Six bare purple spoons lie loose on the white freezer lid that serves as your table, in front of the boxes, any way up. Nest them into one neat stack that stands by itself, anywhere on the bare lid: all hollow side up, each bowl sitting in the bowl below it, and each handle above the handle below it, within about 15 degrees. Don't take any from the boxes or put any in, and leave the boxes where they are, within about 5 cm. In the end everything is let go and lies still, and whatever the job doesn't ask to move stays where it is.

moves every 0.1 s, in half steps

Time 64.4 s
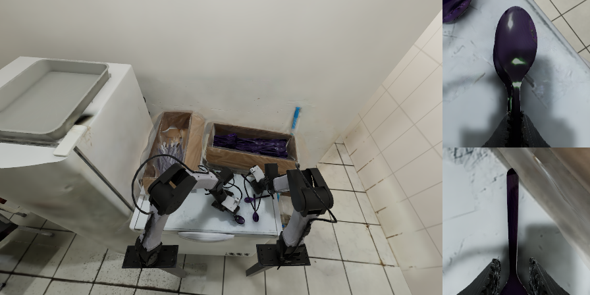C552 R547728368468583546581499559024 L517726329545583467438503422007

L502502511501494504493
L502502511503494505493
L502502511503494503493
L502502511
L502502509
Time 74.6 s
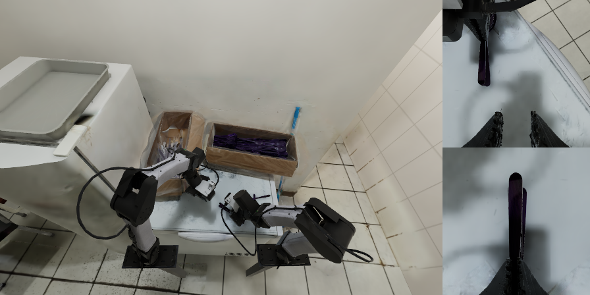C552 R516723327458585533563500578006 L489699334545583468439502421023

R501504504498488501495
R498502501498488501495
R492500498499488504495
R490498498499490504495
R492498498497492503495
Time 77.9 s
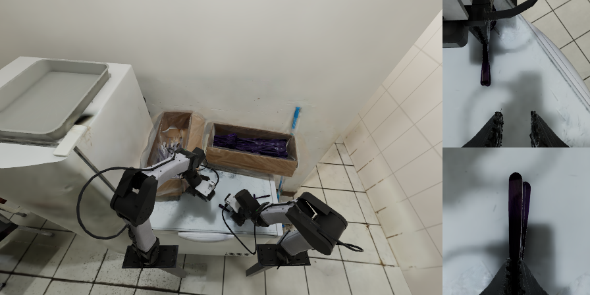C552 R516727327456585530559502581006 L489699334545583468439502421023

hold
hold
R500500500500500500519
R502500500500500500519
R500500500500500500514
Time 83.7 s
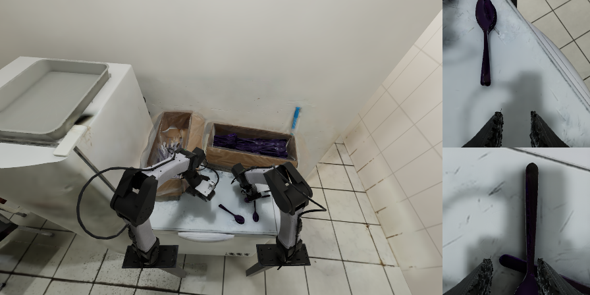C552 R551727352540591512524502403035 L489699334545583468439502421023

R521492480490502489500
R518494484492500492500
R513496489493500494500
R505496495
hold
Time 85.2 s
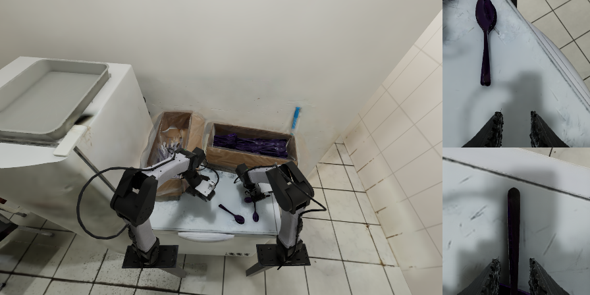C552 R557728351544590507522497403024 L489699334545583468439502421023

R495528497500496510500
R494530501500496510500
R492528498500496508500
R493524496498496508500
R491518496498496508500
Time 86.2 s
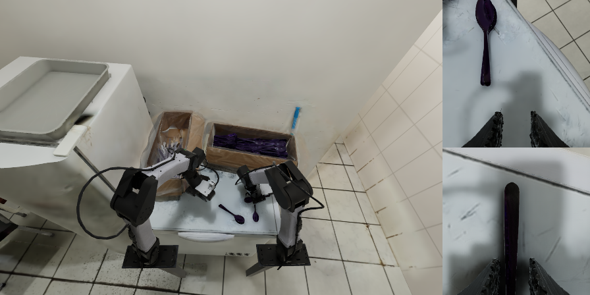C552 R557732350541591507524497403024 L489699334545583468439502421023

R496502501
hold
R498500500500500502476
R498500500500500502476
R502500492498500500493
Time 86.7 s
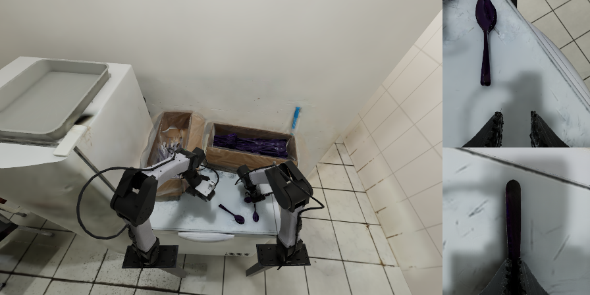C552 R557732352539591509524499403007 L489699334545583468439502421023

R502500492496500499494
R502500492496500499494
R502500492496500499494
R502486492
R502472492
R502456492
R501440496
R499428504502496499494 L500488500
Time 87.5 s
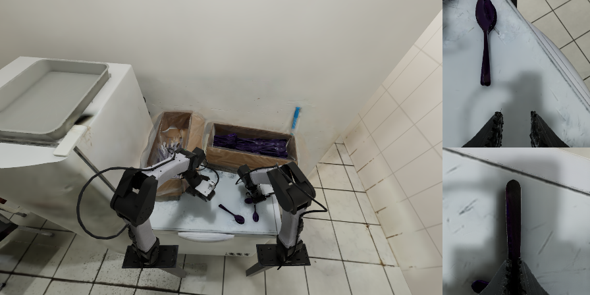C552 R557729349539592506524496403007 L489699334545583468439502421023

R494422509504492499494 L500474500
R487426511502478499494 L500458500
R481430512503464497494 L500440502
R475440510501452496494 L501446502
R471446509501444494494 L500458500
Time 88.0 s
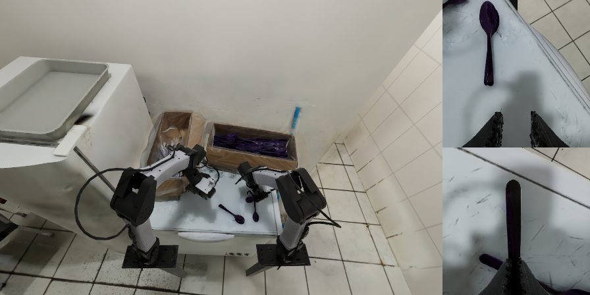C552 R555720349537592511539495408007 L489695335544583467439501420023

R470454503501442494494 L497470495
R474460498500442492494 L499472498
R472464497502442492494 L500472500
R468466503502442492494 L502472500
R466468504503442495494 L501474502
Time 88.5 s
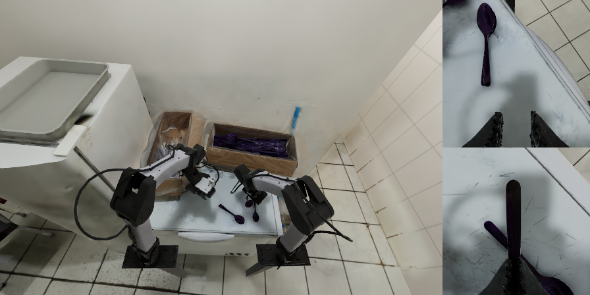C552 R549716346533593519568491427007 L489694334544583467439500420023

R463470508505442495494 L502480500
R459472509507440498494 L500488500
R454472511508440500494 L500496500
R451474515510440500494
R449476514510442502494
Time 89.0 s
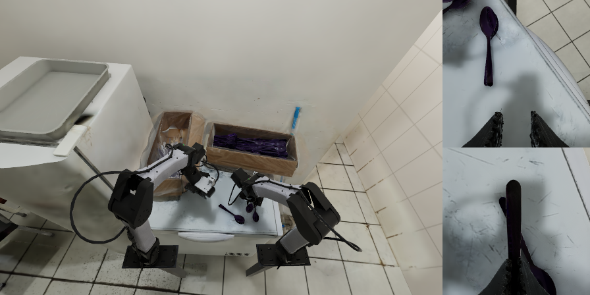C552 R544715342527593526589486456007 L489692334544584468439502420023

R447478514510442502494
R445478515509442504494
R443480515509442504494
R443480515509442504494
R443482513511440505494
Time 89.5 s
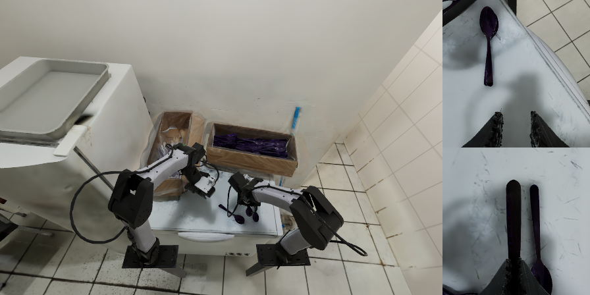C552 R538715340519594529598484489007 L489691334544584468439502420023

R441482513511440507494
R439482514511440507494
R437482515510442509494
R437484515510442509494
R439488514510440509494
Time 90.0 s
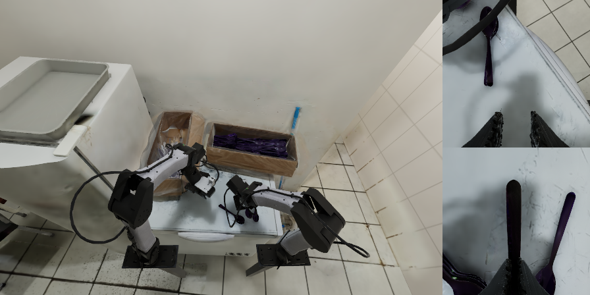C552 R532717337508595530596484524007 L489691334544584468439502420023

R439490514510440509494
R437492514510440509494
R437494515510440511494
R441498514510442511494
R449498516510454509494
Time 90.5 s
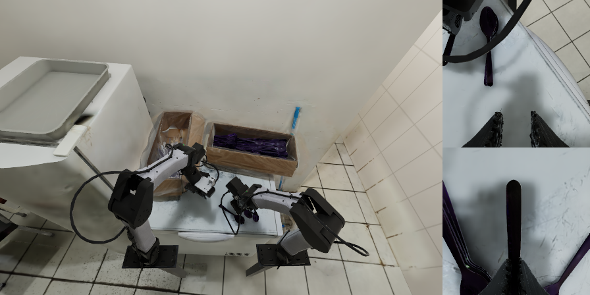C552 R527719335497596529583486555007 L489691334544584468439502420023

R455500516510460509494
R458502519508464508494
R461506517508464508494
R465504518508470508494
R466504521508470508494
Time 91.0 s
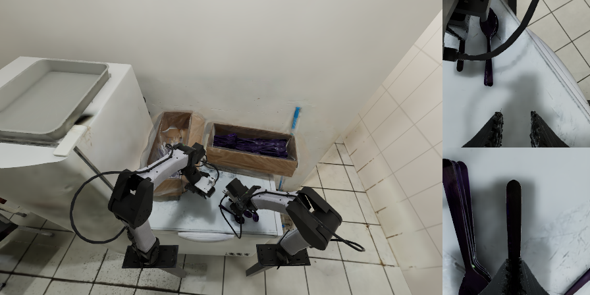C552 R524722334491596526569487571007 L489691334544584468439502420023

R468502523508470508494
R470502523508474508494
R473498524510482509494
R474492522510490509494
R475490525510496509494
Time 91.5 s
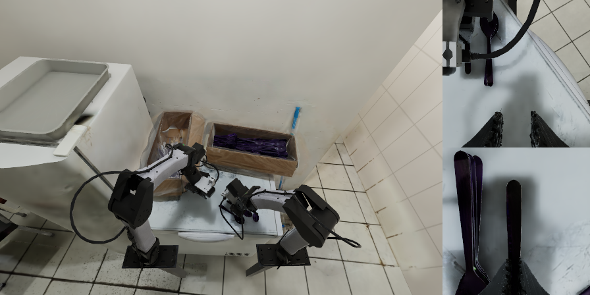C552 R523724333488596524560488579007 L489691334545584468439502420023

R475488525510498509494
R475488525510498509494
R475488525510498509494
R478490521508500508494
R483490519506500508494
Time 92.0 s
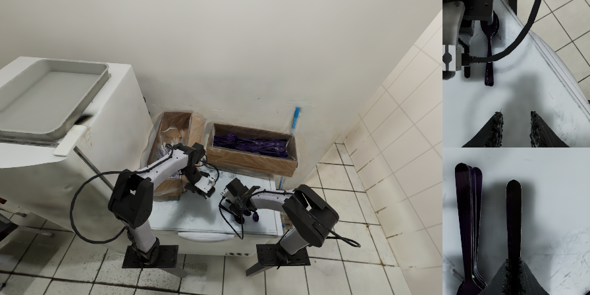C552 R522724335486596526560487579007 L489692334545584468439502420023

R487492513505500505494
R489492510
R494494507
R495494505
R497496503
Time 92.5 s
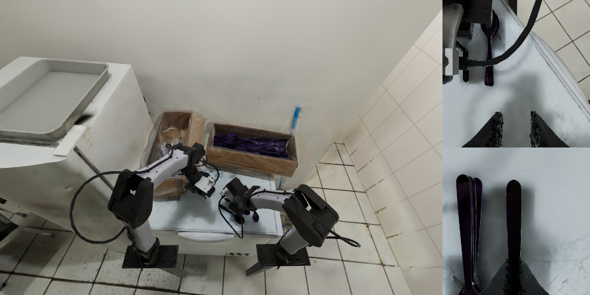C552 R521723336484595528560487579007 L489692334545584468439502420023

R497496503
hold
hold
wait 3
R493502488
R485502478
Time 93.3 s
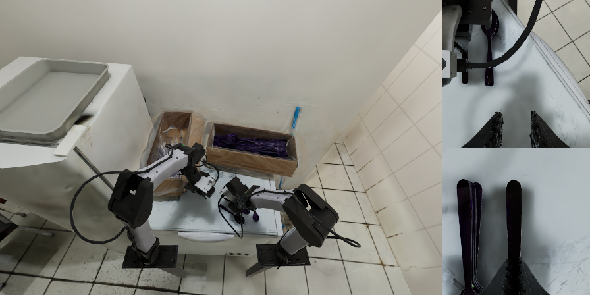C552 R520722336484595528560487579007 L489692334545584468439502420023

R480502471500500498494
R480504471
R488504474
R499504485503506497494
R503504488503506497494
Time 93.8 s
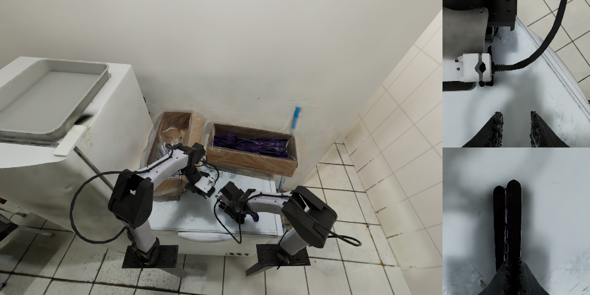C552 R515722332482595527557488581007 L489692334545584468439502420023

R503504488503506497494
R501504486503506497494
R500504484503504495494
R501506486503506495494
R506506491503506495494
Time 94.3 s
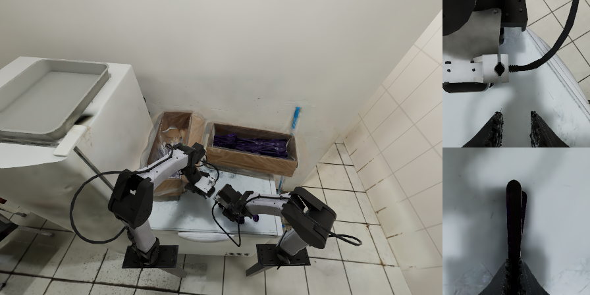C552 R513722329481595527557488582007 L489692334545584468439502420023

R511504497503506495494
R513504499503506495494
R513506497503506495494
R513506497503506495494
R511506497503504497494
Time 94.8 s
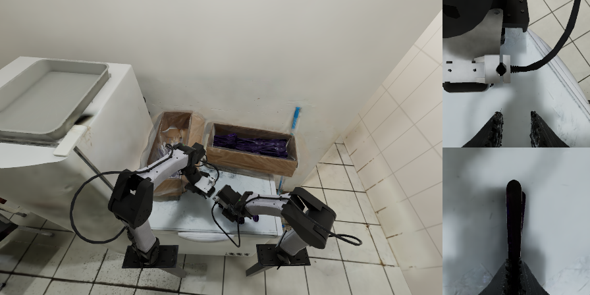C552 R513722329483594528558486580007 L489691334545584468439502420023

R511506497
R509506496
R505502497
hold
hold
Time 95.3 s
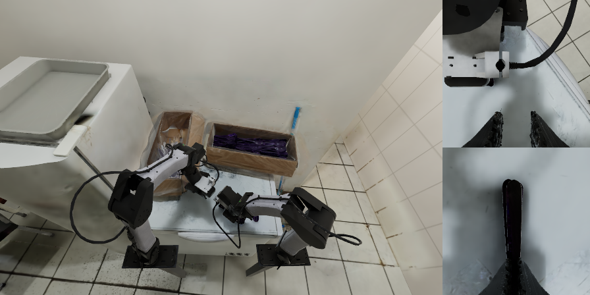C552 R515723329485595529559485580007 L489691334545584468439502420023

hold
R498498500
R498496500
hold
R498496501
R498496501
R498496501
R498496501
hold
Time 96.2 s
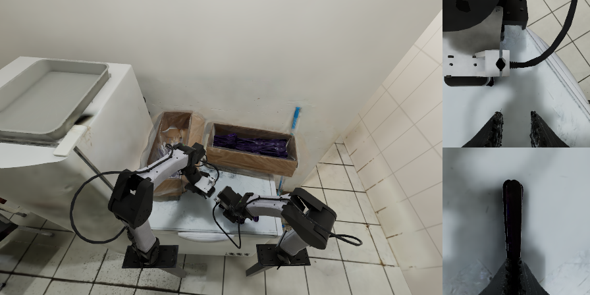C552 R514723329484594529559485580007 L489691334545584468439502420023

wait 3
R498506500
R498512501
R498518501
R499524498
R503528495
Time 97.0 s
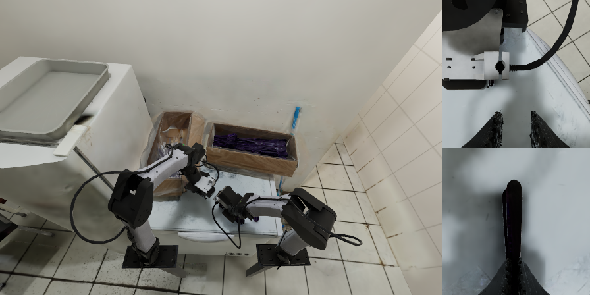C552 R513723330482593531559485579007 L489691334545584468439502420023

R506530493495500495494
R506532493495500495494
R506528493495500495494
R506524493495500495494
R506520493495500495494
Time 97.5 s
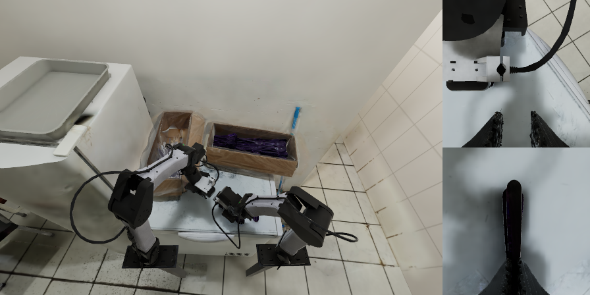C552 R513725330482594531559485579007 L489691334545584468439502420023

R506520491495500495494
R506520491495500495494
R506520491495500495494
R506516493
R505510497
R502504499
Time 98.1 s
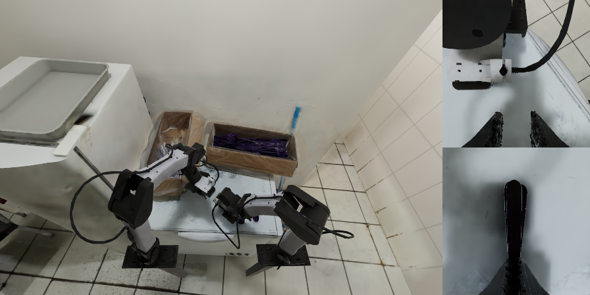C552 R514727329484594529558485580007 L489691334545584468439502420023

R502504499
hold
hold
R500500498500500500518
R500500500500500502518
R500500500500500502514
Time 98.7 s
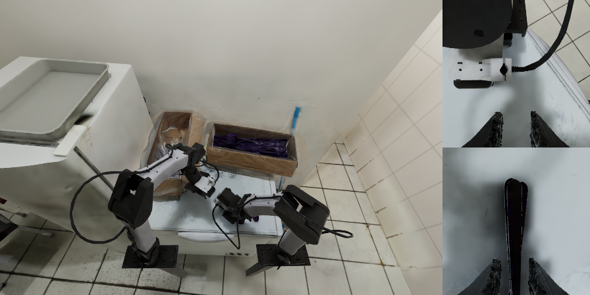C552 R514727329485594529558485580023 L489691334545584468439502420023

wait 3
R500490500
R500482500
R500464500
R500446500
R498434501
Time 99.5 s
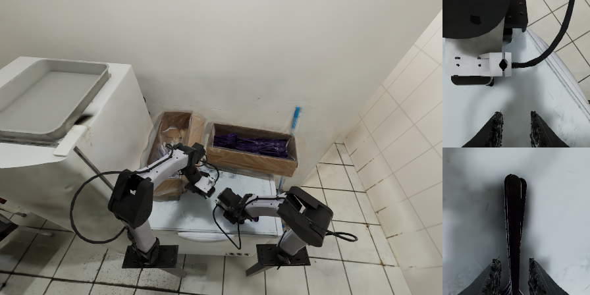C552 R515725328484594529558485580024 L489691334545584468439502420023

R495430505
R505430505500504500512
R518430502499506498512
R541442502500522502507
R561452504499538504500
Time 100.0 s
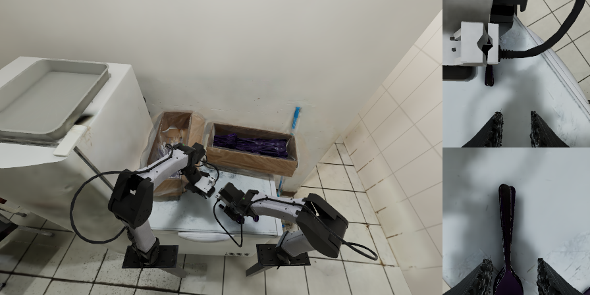C552 R516714330483594531563486577036 L489691334545584468439502420023

R575474506499548506500
R586498500497554503500
R591516497498556501500
R588518503500558502500
R582516510503558505500
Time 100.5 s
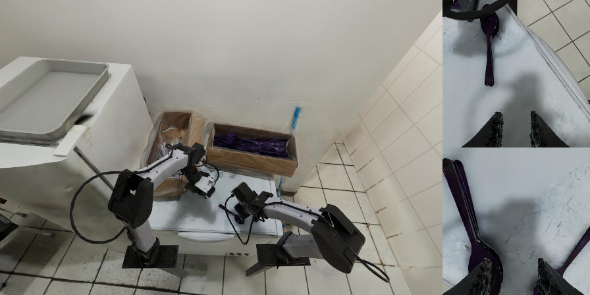C552 R530716329490594532584491553036 L489691334545584468439502420023

R574516518507558506500
R566518524511558507500
R559518529513556507500
R540508528513542507500
R532508528513538505500
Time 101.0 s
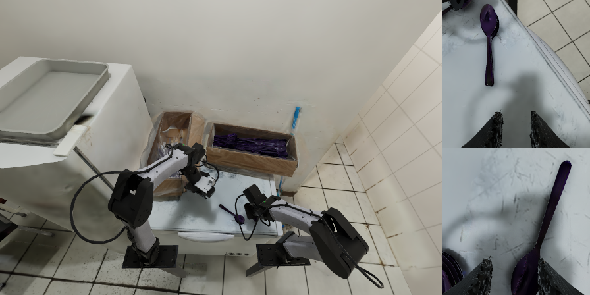C552 R542722331497594534597495524036 L489691334545584468439502420023

R526510529511534505500
R529516526510532502500
R529518524508530500500
R522508520508522500500
R518506521508518500500
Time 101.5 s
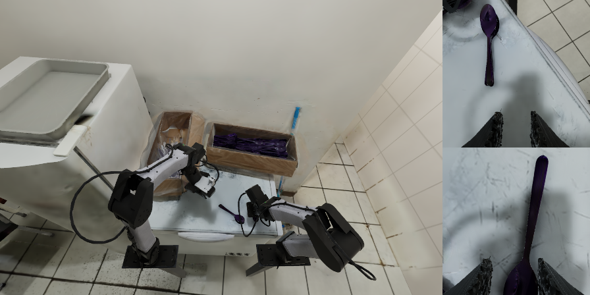C552 R545725333499593536600498508036 L489691334545584468439502420023

R516506520509518498500
R516510518507518498500
R517512516505520497500
R516510518507520498500
R517506516507516498500
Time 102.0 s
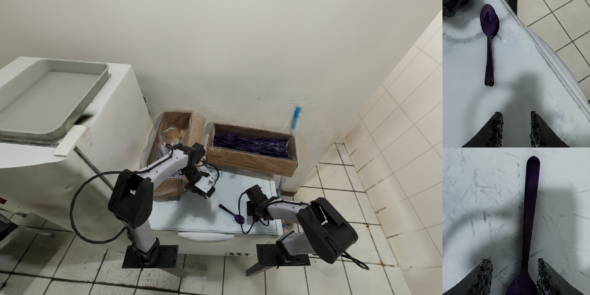C552 R546728334501593536600499500036 L489691334545584468439502420023

R515500514507512496500
R514498512505508495500
R514498510505506495500
R514498510503506495500
R514498510503506495500
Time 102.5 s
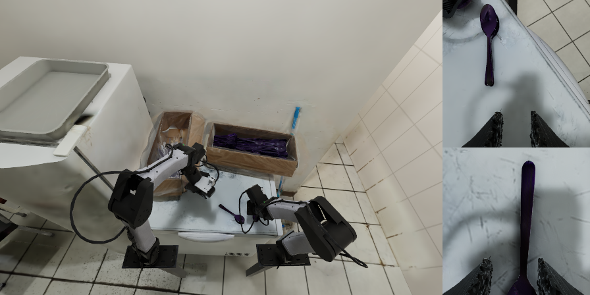C552 R546728335502593538600499497036 L489691334545584468439502420023

R511498507503504495500
R507498504
R503498503
hold
hold
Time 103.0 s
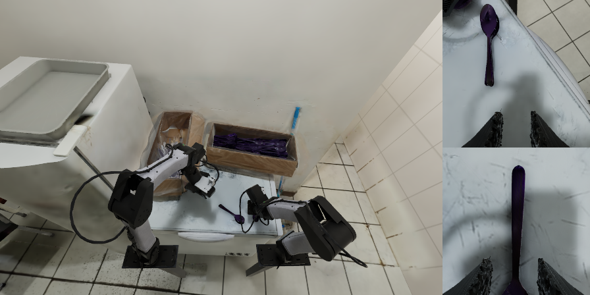C552 R548728336504592539600497495036 L489691334545584468439502420023

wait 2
R501504502
R503510505500502500500
R503512505
R503514505
R502514507
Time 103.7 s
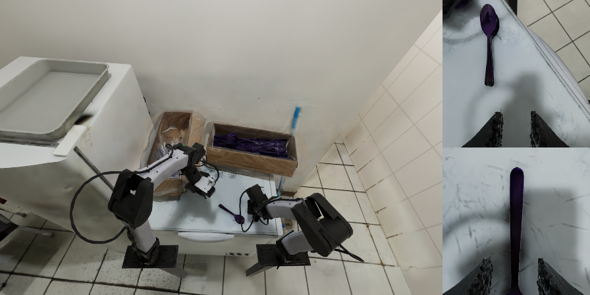C552 R548730337505592539600497494036 L489691334545584468439502420023

R502514507
R503516505
R501514504
R499510504
R500506502
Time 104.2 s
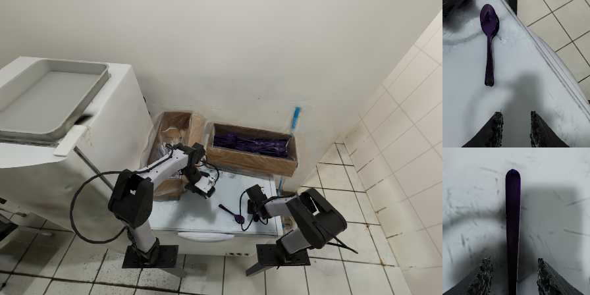C552 R548732338505592539600497493036 L489691334545584468439502420023

hold
hold
R499504496
R499504496
R499504496
R499504496
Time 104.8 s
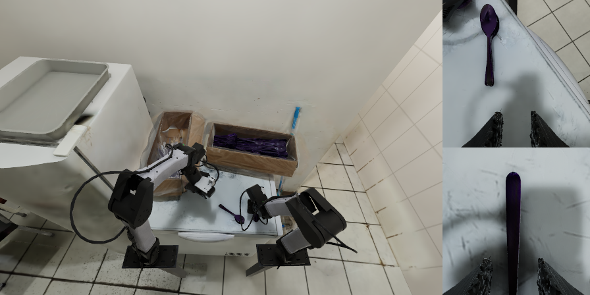C552 R548732338505592539600497493036 L489691334545584468439502420023

hold
hold
hold
R498500500500500502464
R498500500500500502464
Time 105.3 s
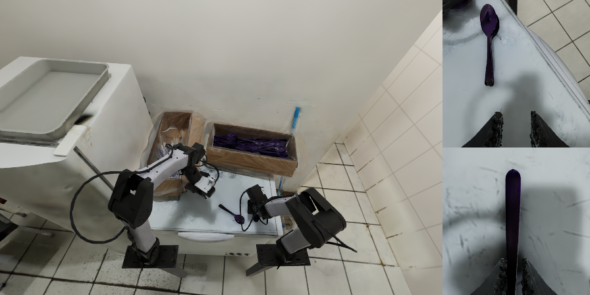C552 R549732338505592539600497494010 L489691334545584468439502420023

R498500500500500502487
R498500500500500502494
R498500500500500502494
R498500500500500500494
R498486500
R500472500
R496454499 L490492500
R492440500500496500494 L482486500
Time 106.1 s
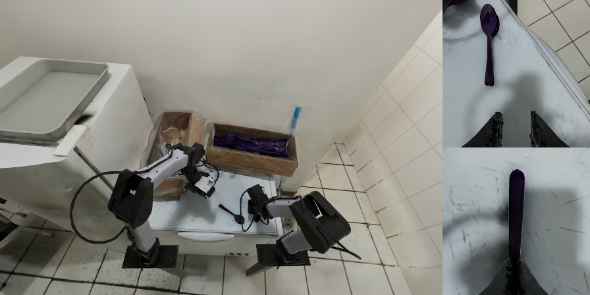C552 R549729338505592539600497494006 L489691334545584468440502420023

R476430496498482500494 L461472499
R465426490494468499494 L444458495
R450434478491456496494 L440450492
R442444467489450493494 L446446487504506501500
R435456462487448493494 L463454483504508501500
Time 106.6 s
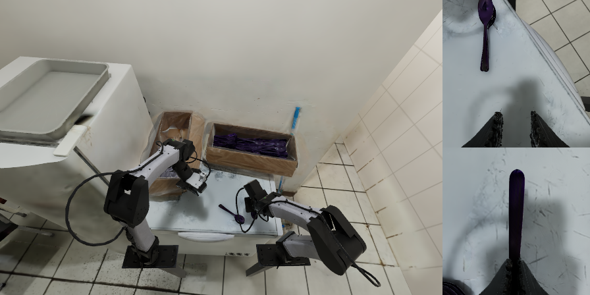C552 R541719336497592538599498514006 L480688336546583468442501419023

R435462462489448495494 L478466482504508501500
R430464465491450496494 L485476484503506503500
R428468466492450498494 L489480487503504503500
R424474467492450498494 L488480489503504503500
R426482467493450496494 L488480491505504503500
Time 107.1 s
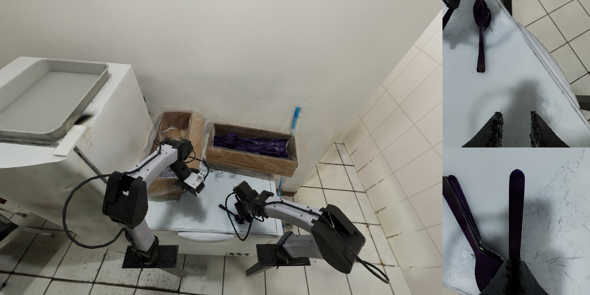C552 R527715330487594531589498545006 L479686335546582467440501420023

R426492466491450496494 L489482493505502503500
R429496468493452496494 L493488496
R446494479494464499494 L496496499
R453498482496468499494
R456502487498470501494
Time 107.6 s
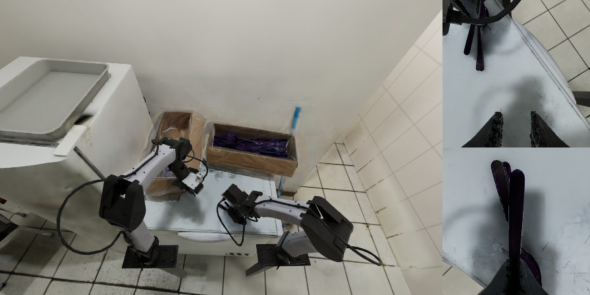C552 R519717325484596523576497565006 L478684334544584468439502421023

R453504489498472501494
R452500493499474504494
R457490500502480507494
R460490503502482509494
R464494506502484509494
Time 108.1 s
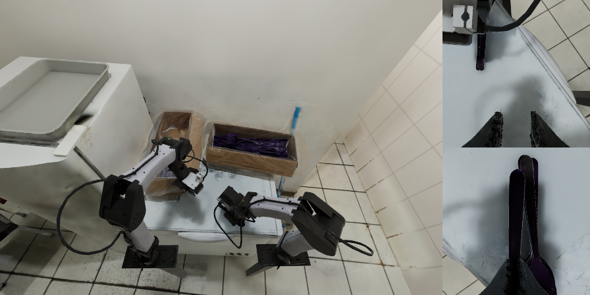C552 R515720322483597518567498574006 L478684334544584468439502421023

R468500505501484506494
R470502503501484506494
R470502503501484506494
R474498504503486505494
R477496503503490505494
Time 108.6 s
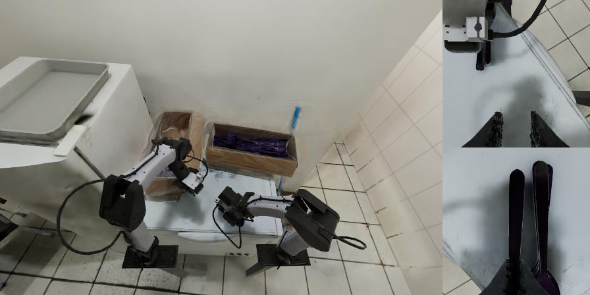C552 R514722322481597516562499579006 L478684334544584468439502421023

R481492504503494505494
R483492502501496504494
R484492500
R486492499
R486494499
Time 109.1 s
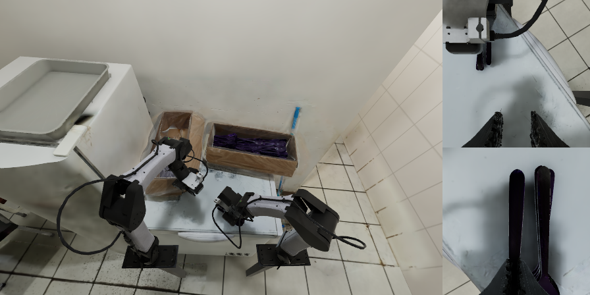C552 R513722322480597516561499579006 L478684334544584468439502421023

R487492501
R489494503
R493494502
hold
hold
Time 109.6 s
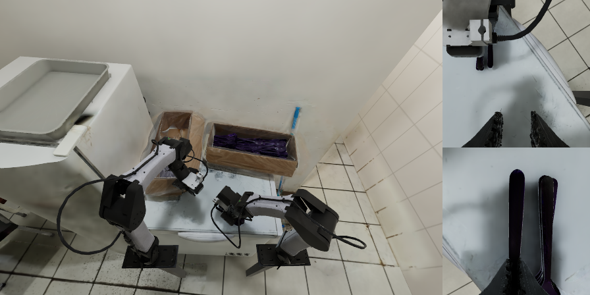C552 R511721323478596517560500580007 L478684334544584468439502421023

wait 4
R508502508
R515502516500498500494
R520502521500496500494
R521502524
R520504519
R517504516498496500494
